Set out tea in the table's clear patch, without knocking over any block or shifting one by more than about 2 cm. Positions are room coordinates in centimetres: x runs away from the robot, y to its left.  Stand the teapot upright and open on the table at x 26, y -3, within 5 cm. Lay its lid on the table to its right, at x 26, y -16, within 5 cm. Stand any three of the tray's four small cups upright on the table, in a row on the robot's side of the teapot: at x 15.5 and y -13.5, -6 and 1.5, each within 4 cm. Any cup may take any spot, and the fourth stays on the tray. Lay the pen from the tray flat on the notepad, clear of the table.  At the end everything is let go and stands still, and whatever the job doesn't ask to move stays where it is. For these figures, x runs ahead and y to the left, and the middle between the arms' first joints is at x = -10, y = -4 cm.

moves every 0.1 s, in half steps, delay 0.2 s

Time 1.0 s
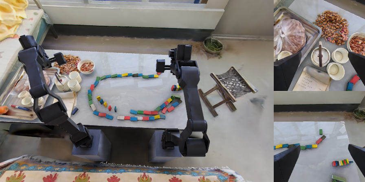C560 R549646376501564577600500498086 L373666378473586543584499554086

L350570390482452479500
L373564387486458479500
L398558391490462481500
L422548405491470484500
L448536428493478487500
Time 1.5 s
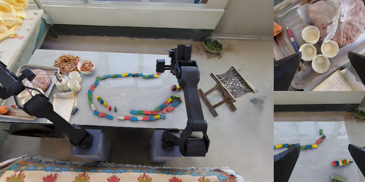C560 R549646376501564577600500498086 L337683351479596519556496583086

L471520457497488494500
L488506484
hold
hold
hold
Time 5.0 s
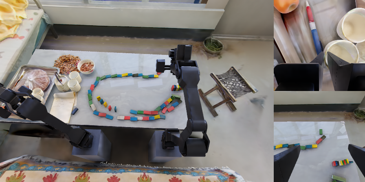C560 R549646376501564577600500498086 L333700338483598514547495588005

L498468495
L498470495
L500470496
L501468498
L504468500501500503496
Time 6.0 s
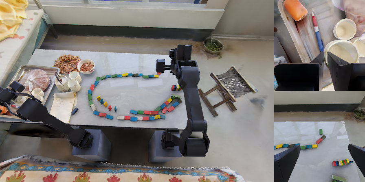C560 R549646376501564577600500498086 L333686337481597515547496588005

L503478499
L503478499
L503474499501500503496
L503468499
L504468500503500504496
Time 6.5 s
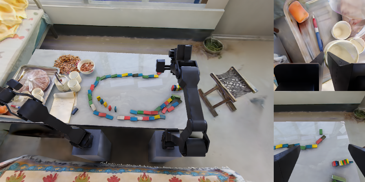C560 R549646376501564577600500498086 L334680336480597516547496588005

L504468500
L504468500
L504468497501502503496
L505470498
L503480499
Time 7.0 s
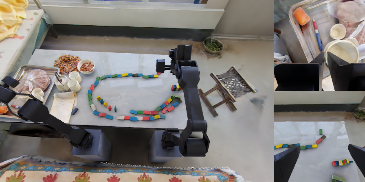C560 R549646376501564577600500498086 L335672336478596516547496588005

L503476499503500504496
L503474499
L504470500
L504466500501500503496
L504470500
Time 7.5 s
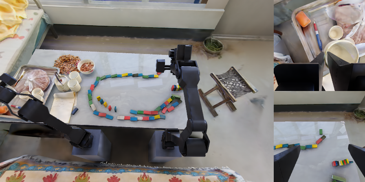C560 R549646376501564577600500498086 L335666336476595517547496588005

L503468499503500504496
L504470500
L504468497
L504478500
L502490501
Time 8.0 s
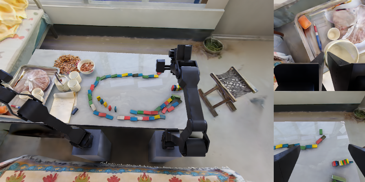C560 R549646376501564577600500498086 L336658335474595518548496588005

hold
hold
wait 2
L503500504
L509504521500506500496
L521508541500514500496
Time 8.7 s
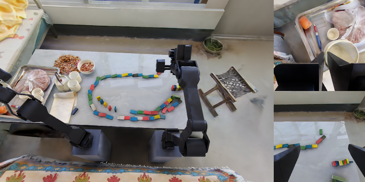C560 R549646376501564577600500498086 L336657335474595518548496588005

L533510561500522500496
L544514579500530500496
L557516595498536499496
L574520607498542499496
L592524615498546499496
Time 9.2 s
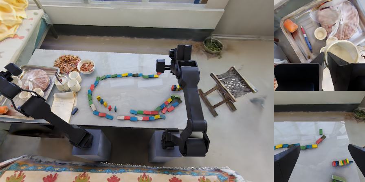C560 R549646376501564577600500498086 L345660352479595523564496576005

L612528616498550499496
L630528617496554498496
L648530613496558498496
L665530602497560501496
L682534588497564501496
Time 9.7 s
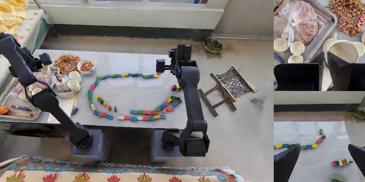C560 R549646376501564577600500498086 L375667381491596528591496541005

L694534575498566499496
L701534553496566498496
L708536532496564500496
L710538512497564501496
L708536491497566501496
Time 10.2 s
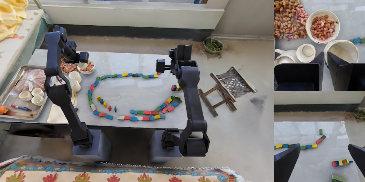C560 R549646376501564577600500498086 L424675397507596525599496486005

L699534470497564501496
L691532452497562501496
L679534436497560501496
L664532426497556501496
L645528418497552501496
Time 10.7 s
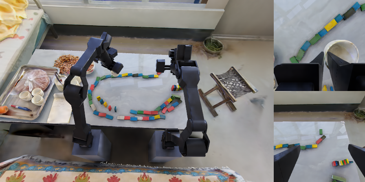C560 R549646376501564577600500498086 L474684389519597516576496436005

L627526414497548501496
L608526416499544502496
L592522420500538500496
L572518428500532500496
L552514442499524502496
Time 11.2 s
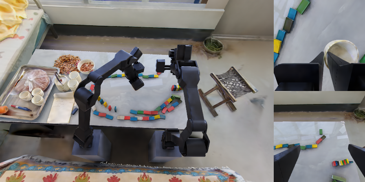C560 R549646376501564577600500498086 L505690368523597506545495411005

L537510457499518502496
L521506475500512500496
L508502490
hold
hold
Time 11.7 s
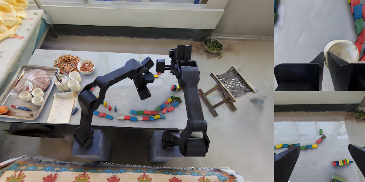C560 R549646376501564577600500498086 L513692359523597502531495405005

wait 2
L501512498
L500524500
L498532499
L500530500
L500530500
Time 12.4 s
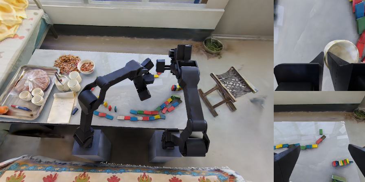C560 R549646376501564577600500498086 L513696359523597502531495405005

L501530498
L499528497
L498528499
L500522500
L500516500
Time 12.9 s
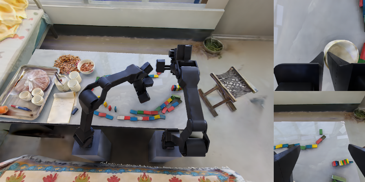C560 R549646376501564577600500498086 L513704359523597502531495405005

L500510500
L500506500498498499522
L500504500498500499522
L500502500500500500518
hold
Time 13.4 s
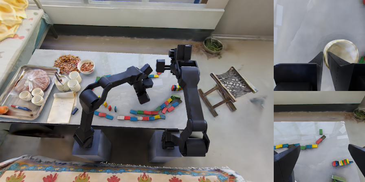C560 R549646376501564577600500498086 L513705359523597502532494405028

hold
hold
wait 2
L500488500
L501476498
L500468500
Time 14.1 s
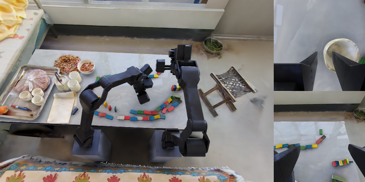C560 R549646376501564577600500498086 L512705359523597502532495405026

L500468500
L502470501
L500470500
L500482500
L500494500
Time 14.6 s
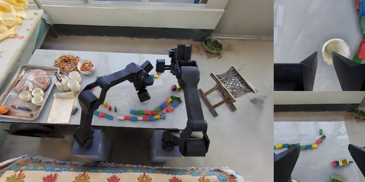C560 R549646376501564577600500498086 L513697359523597502531495405026

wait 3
L495498504500498500500
L482498515500492500500
L463498530499484502500
L443494546500476500500
L423494558500468500500
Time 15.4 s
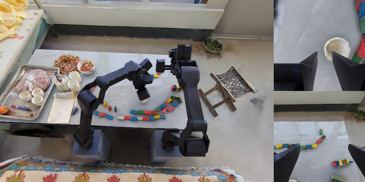C560 R549646376501564577600500498086 L508696363523597504538494408026

L402494562500462500500
L384494566499456502500
L366492566499450502500
L349490559500446500500
L334490548500442500500
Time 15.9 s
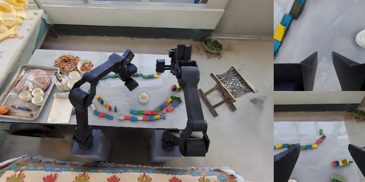C560 R549646376501564577600500498086 L484694377520597510566494425026

L324492534500438500500
L316492520500434500500
L312492502500434500500
L313490484500434500500
L317492463499432502500
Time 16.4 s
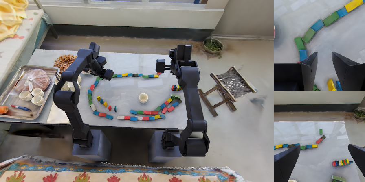C560 R549646376501564577600500498086 L440692385512597519595494470026

L324494447499432502500
L334494429500432500500
L347494416500436500500
L362494406500438500500
L380496402500440500500
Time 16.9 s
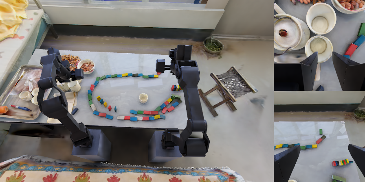C560 R549646376501564577600500498086 L396690371499597522596495528026

L397496398500442500500
L413498400500448500500
L428498406500454500500
L444500415500458500500
L457500424499464502500
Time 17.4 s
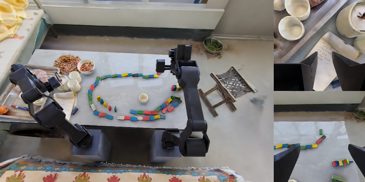C560 R549646376501564577600500498086 L370689344488597519570495571026

L470500438499472502500
L480498457500480500500
L489500474500488500500
L495500488
hold
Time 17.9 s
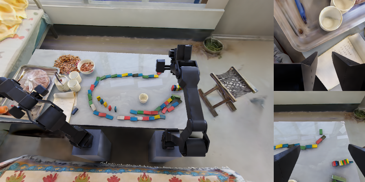C560 R549646376501564577600500498086 L364689332484597516555496583026

hold
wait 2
L490504506
L483510511
L477512517
L475510516
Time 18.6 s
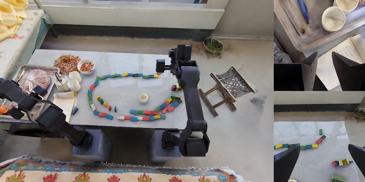C560 R549646376501564577600500498086 L362690333484597516555496584026

L476510514
L476510514
L476512514
L485508510
L485506510
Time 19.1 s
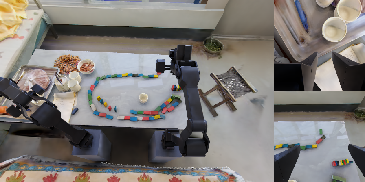C560 R549646376501564577600500498086 L356692337484597516555496583026

L481508514
L475510516
L476512514
L476512514
L477510517
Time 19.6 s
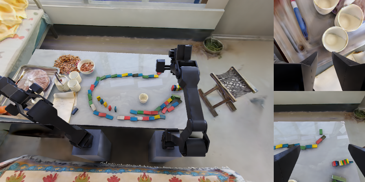C560 R549646376501564577600500498086 L351695340484597516555496583026

L475510516
L484506509
L496516503
L500526500
L500532500
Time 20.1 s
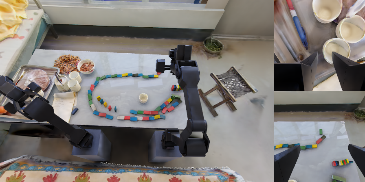C560 R549646376501564577600500498086 L347697343484597516555495583026

L500530500
L501524498
L501518498
L501512498
L502506501500500500474
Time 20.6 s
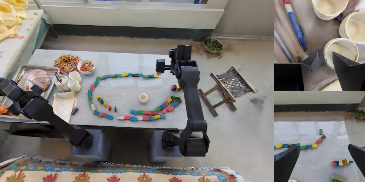C560 R549646376501564577600500498086 L347704343484597516555495584026

L500504500500500500474
L500502500500500500489
hold
hold
hold
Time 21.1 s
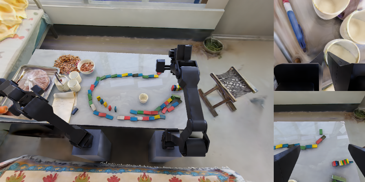C560 R549646376501564577600500498086 L347704343484597516555496584005

L501490498
L502478496
L502470496
L500468496
L500468496
L500466496
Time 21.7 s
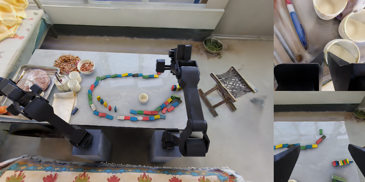C560 R549646376501564577600500498086 L348700342484598516554495584005

L500466496
L500472496
L507474495
L514476492
L517476489
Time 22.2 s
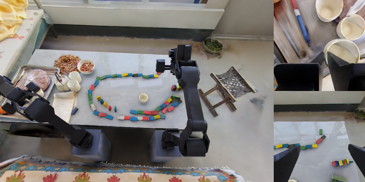C560 R549646376501564577600500498086 L348693341484597515554496584005

L518478487
L519478490
L516480493
L514478492
L516478491
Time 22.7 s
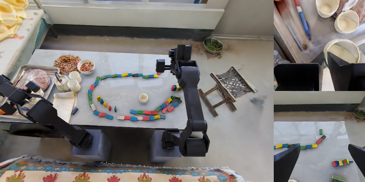C560 R549646376501564577600500498086 L352688338484597516554496584005

L517476489
L517478489
L519478490
L516480491
L516480491
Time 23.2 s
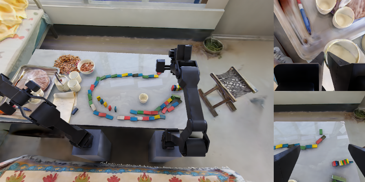C560 R549646376501564577600500498086 L357682336484597516554496584005

L516478491
L517476489
L517476489
L517476489
L514480492
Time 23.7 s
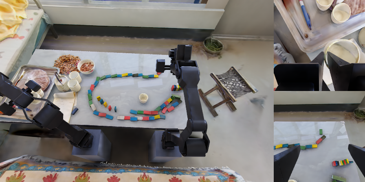C560 R549646376501564577600500498086 L361677333484597515554496584005

L506488497
L503496499
L500496500
hold
hold
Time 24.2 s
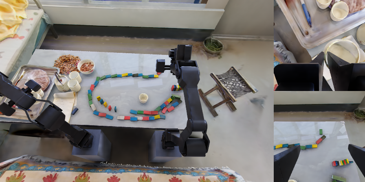C560 R549646376501564577600500498086 L363675332484597516555496584005

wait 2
L503500504500502500496
L507500516500506500496
L518504533500514500496
L529506550500520500496
L542510564500526500496
L554512573500530500496
L568514580500536500496
L583514586501540498496
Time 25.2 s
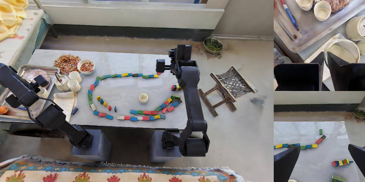C560 R549646376501564577600500498086 L371676345487597519570496572005

L598516588500544500496
L613518585500546500496
L626520578500548500496
L640520570498550499496
L648520558498552499496
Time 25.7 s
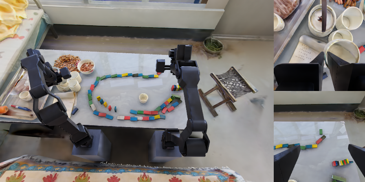C560 R549646376501564577600500498086 L400681368496597523593495535005

L658520545500554500496
L662520529500552500496
L664520513500552500496
L659520496500552500496
L656520483500550500496
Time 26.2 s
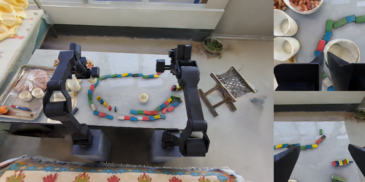C560 R549646376501564577600500498086 L437685376506597522600495494005

L648518472500548500496
L636518460500546500496
L623516454500542500496
L609516448499538502496
L594514449500532500496
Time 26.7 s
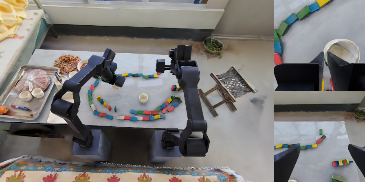C560 R549646376501564577600500498086 L472689369514597518589495454005

L576512453498528499496
L559510459500522500496
L540506469500516500496
L524504481500508500496
L508502493
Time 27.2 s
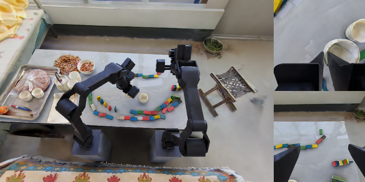C560 R549646376501564577600500498086 L491692357518597514575495435005

hold
hold
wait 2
L500512500
L500524500
L500532500
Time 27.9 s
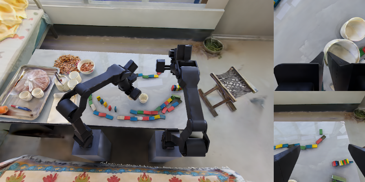C560 R549646376501564577600500498086 L492693357518597514575495434005

L500532500
L500530500
L500530500
L500528500
L500526500
